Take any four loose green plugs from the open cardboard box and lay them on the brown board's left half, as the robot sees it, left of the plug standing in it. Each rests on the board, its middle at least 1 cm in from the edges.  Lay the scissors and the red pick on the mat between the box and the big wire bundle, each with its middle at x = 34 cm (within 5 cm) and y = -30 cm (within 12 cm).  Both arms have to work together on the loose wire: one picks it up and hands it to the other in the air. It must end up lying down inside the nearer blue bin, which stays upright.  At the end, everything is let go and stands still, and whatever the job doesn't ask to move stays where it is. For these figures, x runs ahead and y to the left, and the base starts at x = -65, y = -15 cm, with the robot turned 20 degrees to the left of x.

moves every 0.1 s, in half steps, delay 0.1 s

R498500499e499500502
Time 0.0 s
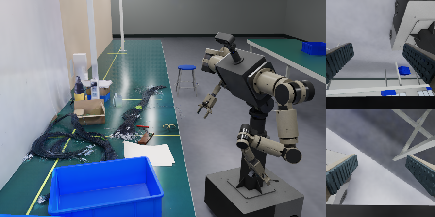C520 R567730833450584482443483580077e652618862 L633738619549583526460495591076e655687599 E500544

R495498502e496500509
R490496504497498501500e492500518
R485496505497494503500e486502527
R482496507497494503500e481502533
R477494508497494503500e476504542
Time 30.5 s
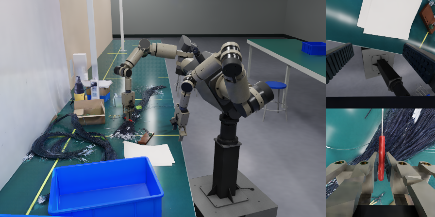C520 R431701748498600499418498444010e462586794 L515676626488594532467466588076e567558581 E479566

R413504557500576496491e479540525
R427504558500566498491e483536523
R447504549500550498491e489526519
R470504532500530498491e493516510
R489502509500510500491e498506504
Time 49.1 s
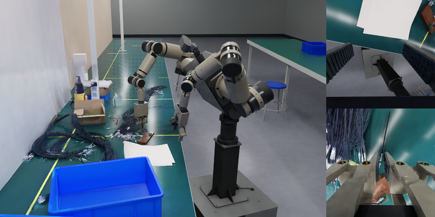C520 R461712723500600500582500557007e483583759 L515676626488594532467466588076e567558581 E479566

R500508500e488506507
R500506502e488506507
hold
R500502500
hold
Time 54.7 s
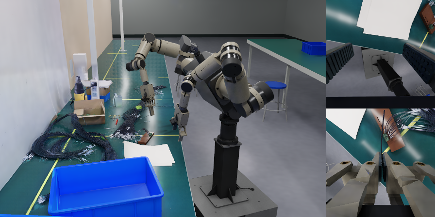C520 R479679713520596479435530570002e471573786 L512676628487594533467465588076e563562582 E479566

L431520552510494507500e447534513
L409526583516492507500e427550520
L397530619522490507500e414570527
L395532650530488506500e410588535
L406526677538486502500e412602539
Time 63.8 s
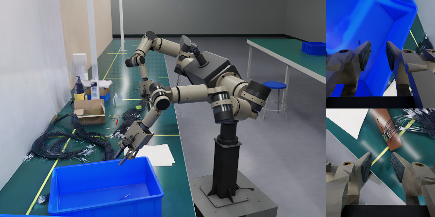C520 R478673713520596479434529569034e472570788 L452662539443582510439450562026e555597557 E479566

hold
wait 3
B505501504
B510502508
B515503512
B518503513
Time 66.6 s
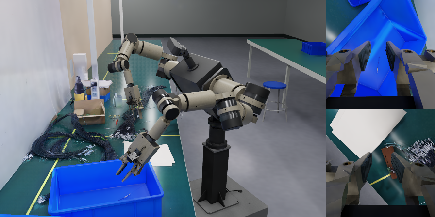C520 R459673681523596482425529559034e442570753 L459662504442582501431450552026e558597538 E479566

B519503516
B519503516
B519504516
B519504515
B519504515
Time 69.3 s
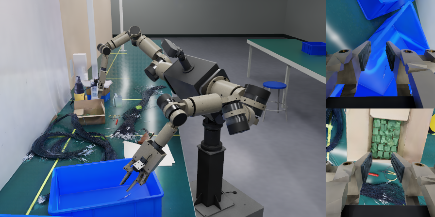C520 R387671774480598496477499597034e447565811 L464662491442582498428450548026e561597530 E479566

R505510518e506510516
hold
hold
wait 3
R496498501502498499500e495498495
R483496510509490498500e482496481
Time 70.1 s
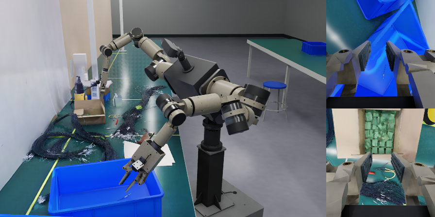C520 R387671776481598496478499597034e447567813 L464662491442582498428450548026e561597530 E479566

R467492516518480496500e467494462
R455490515525472492500e451496445
R450494507526466488500e437504433
R454500496523464483500e432514428
R459508485520462479500e429526425
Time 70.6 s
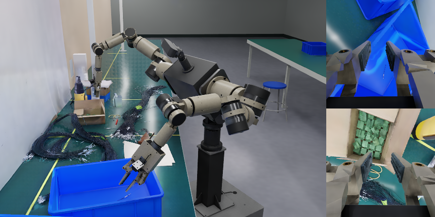C520 R376669779489599512451484585034e436568800 L464662491442582498428450548026e561597530 E479566

R468520475517462476500e431536425
R479528470511468476500e439542434
R491530471506474477500e451542445
R498528477503480480500e464536459
R500520485501488490500e480524476
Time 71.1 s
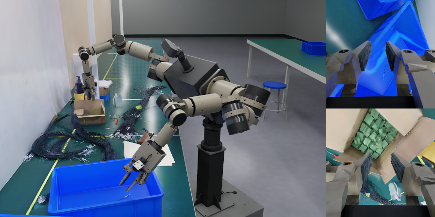C520 R371676771505598521425490565034e421577785 L465662491442582498428450548026e561597530 E479566

R500508494e494508492
hold
hold
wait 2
R500530508e493514502
R502594523501502498500e481538509
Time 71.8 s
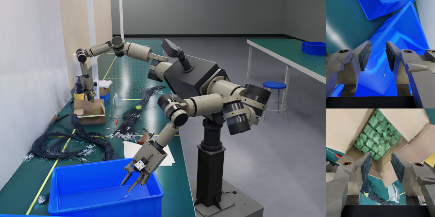C520 R370679770505598521423491564034e418581783 L465662490442582498427450547026e562597530 E479566

R511638536e475556516
R518612534501504498500e483544516
R512546518e493518509
R503508503
hold
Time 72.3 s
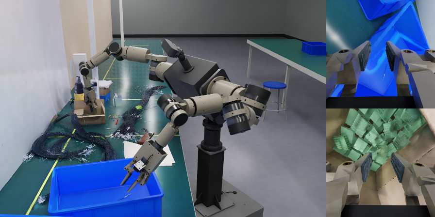C520 R372700776507598521425491565034e415588785 L465662490442582498428450547026e562597530 E479566

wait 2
R501508502
R503516505
R503516505
R503514503
R501512502
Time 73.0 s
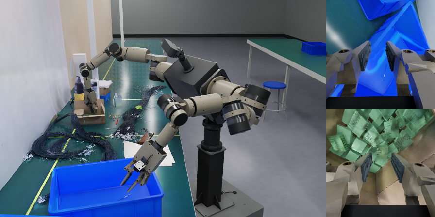C520 R372703777507598521425491565034e415590785 L465662490442582498428450547026e562597530 E479566

R501512502
R501512502
R501510502
R501506502
R500502500500500500495
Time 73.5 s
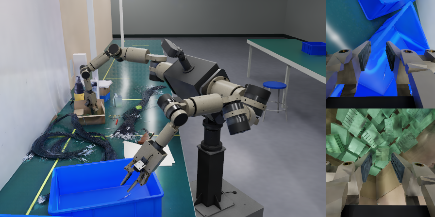C520 R373705777507598521425491565034e414591785 L465662490442582498428450547026e562597530 E479566

R500500500500500500495
R500500500500500500495
R500500500500500500495
R500500500500500500495
R500500500500500500495
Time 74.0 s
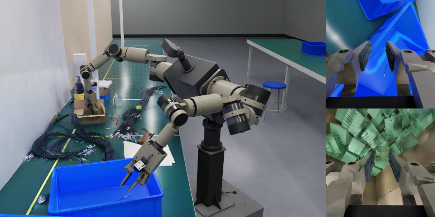C520 R373705777507598521425491565026e414591785 L465662490442582498428450547026e562597530 E479566

R500500500500500500495
R500500500500500500495
R500500500500500500495
R500500500500500500495
R500500500500500500495
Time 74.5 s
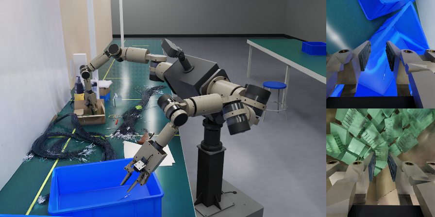C520 R373705777507598521425491565020e414591785 L465662490442582498428450547026e562597530 E479566

R500500500500500500495
R499488498500500500508
R499478496
R497474495
R499484498
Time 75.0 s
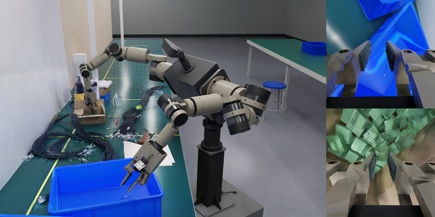C520 R372701776507598521425491565020e415589785 L465662490442582498428450547026e562597530 E479566

R498496499
hold
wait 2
R496470493e505486497
R488400476e517458492
R486350467e527440487
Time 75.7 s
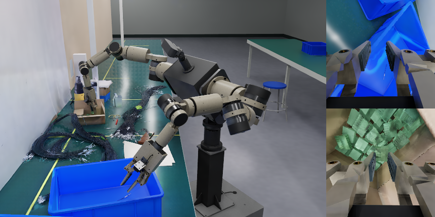C520 R371687774508597521425492566020e417585784 L465662490442582498428450547026e562597530 E479566

R491380473e524450490
R497446487e511478497
R499490498
hold
hold
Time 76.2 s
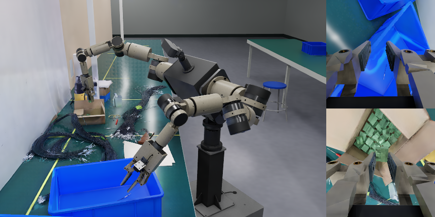C520 R371676771507598521425491565020e419578780 L465662490442582498428450547026e561597530 E479566

hold
R501502490500496500500e499498496
R505506458502482501500e498496477
R513512416506464502500e496492449
R525518378508446500500e496492424
R543524348510432501500e501492405
R569532328508422500500e509492391
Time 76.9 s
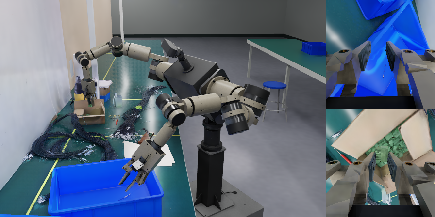C520 R379681742494596527404487523020e421577764 L464662491442582498428450548026e561597530 E479566

R599540316509412498500e518496379
R630544318507404496500e530500375
R660548328506402493500e542502377
R682550357504406493500e550506383
R699550384503406488500e557508395
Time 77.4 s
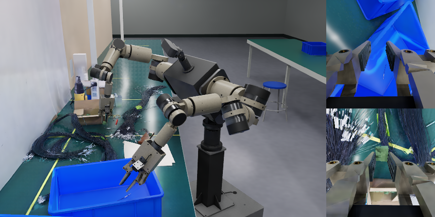C520 R414692700477595520417492445020e429577736 L464662491442582498428450548026e561597530 E479566

R703544419502412486500e560510409
R690536449502424486500e561510423
R656526477501440488500e551510442
R618518493501454490500e540506459
R571510499502474494500e525504476
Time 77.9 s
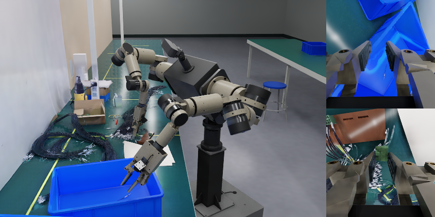C520 R460701686480598506468499405020e441579716 L465662490442582497427450547026e562597530 E479566

R527504501501490498500e509502490
R506500502
R500500500
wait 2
R508504494
R518510486
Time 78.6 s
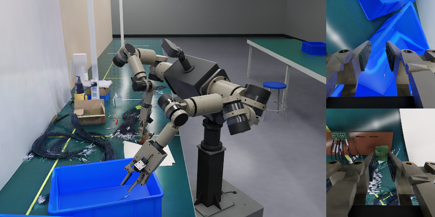C520 R464702685481598505472500404020e445581713 L465662490442582498427450547026e562597530 E479566

R523512486
R512518493
R502522499
R500522500
R499512502
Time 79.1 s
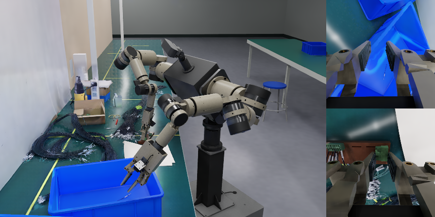C520 R467706684481598505472500404020e446584710 L465662490442582498427450547026e562597530 E479566

R499506502e490514499
R500508500e488518499
R502506499501502498514
R500502500500502500514
R500500500500500500510
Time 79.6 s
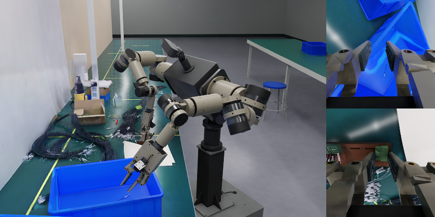C520 R467708684481598506471500404032e445586709 L465662490442582498427450547026e562597530 E479566

hold
hold
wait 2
R500488500
R500476500
R500474500
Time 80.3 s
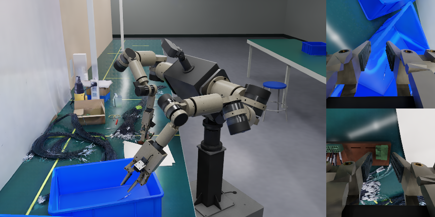C520 R467704684481598506471500404033e445584710 L465662490442582498427450547026e562597530 E479566

R500472500
R500472500
R500472500
R500484500
hold
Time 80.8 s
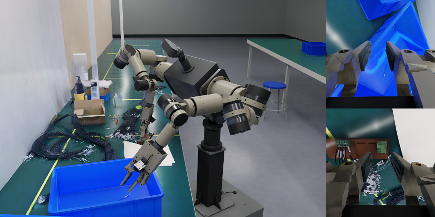C520 R467699684481598506471500404033e444581713 L465662490442582498427450547026e562597530 E479566

hold
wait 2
R485500502501502502500e496498505
R447496512503512503500e484492519
R398490530507524506500e468482539
R356482547510536507500e459476557
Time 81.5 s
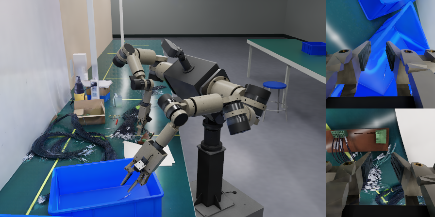C520 R450697689479597513459503409033e439578721 L465662490442582498427450547026e562597530 E479566

R332474565509544505500e452472576
R316464588505552504500e448468596
R314456608502558501500e452470611
R324452625495560496500e457472623
R341454636489556495500e468478630
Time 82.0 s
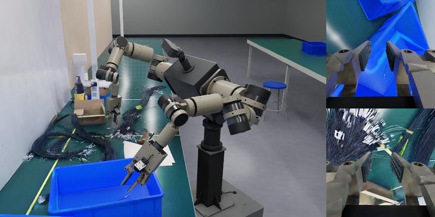C520 R403686716490597522420505440033e429571747 L466662490442582497427450547026e562597530 E479566

R355454646483556495500e476484637
R378460647478552496500e489492634
R400468640476544497500e498500624
R420476629477538500500e504506611
R440484612479530500500e507510593
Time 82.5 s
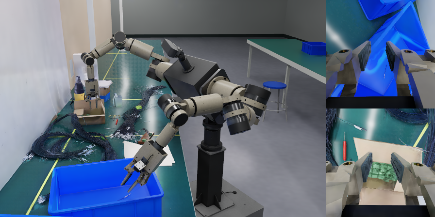C520 R376678750499600505403500475033e426569775 L465662490442582498428450547026e562597530 E479566

R462492583485520502500e508510567
R480496549491512502500e506504537
R493498517e503502513
hold
hold
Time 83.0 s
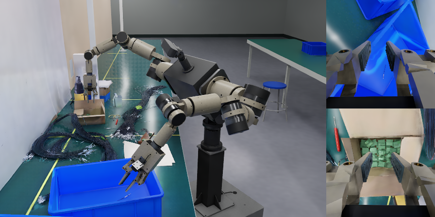C520 R372676763498600497401498485033e426573788 L464662491442582498428450548026e561597530 E479566

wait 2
R497530495e489512493
R494594492e467540485
R499638496500502500500e453560481
R506616502502504499500e464552486
R505548503e483524493
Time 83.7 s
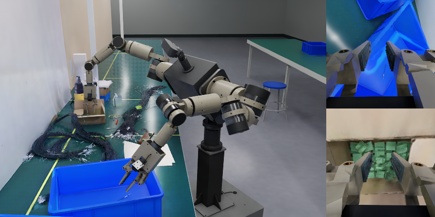C520 R371700762498600498401498487033e421579785 L464662491442582498428450548026e561597530 E479566

R502508501
hold
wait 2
R500510500
R500516500500502500500
R502516501498504499500
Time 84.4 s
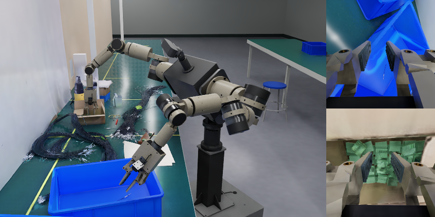C520 R371702762498600498401498488033e419582785 L464662491442582498428450548026e561597530 E479566

R500516500
R500514500
R500512500
R501512498
R501510498
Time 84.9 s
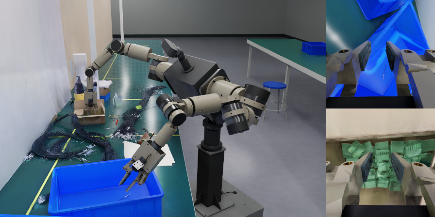C520 R371706762498600498401498489033e418584785 L464662491442582498428450548026e561597530 E479566

R500506500
R500502500500500500467
R498500499500500500467
R498500499500500500477
R501500498500500500477
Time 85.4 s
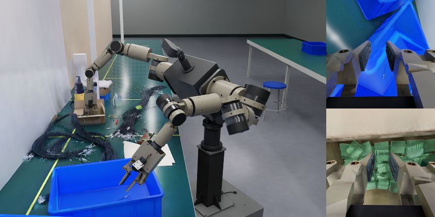C520 R371706762498600498401498489024e418584785 L464662491442582498428450548026e561597530 E479566

R501500498500500500477
R500488500
R500476500
R500472500
R500484500
R498496499
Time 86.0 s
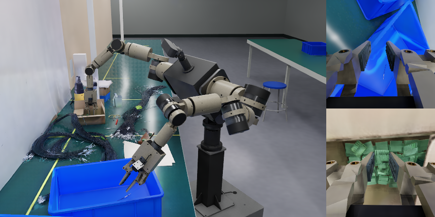C520 R371702762498600498401498489024e419582785 L464662491442582498428450548026e561597530 E479566

hold
hold
hold
R499468496e508484500
R497396495e531450508
R499348502e550432516
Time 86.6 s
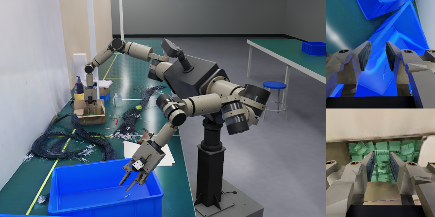C520 R371687762499600498401499489024e422578786 L464662491442582498428450548026e561597530 E479566

R503374505e543446516
R499448504e519478507
R498490501
hold
hold
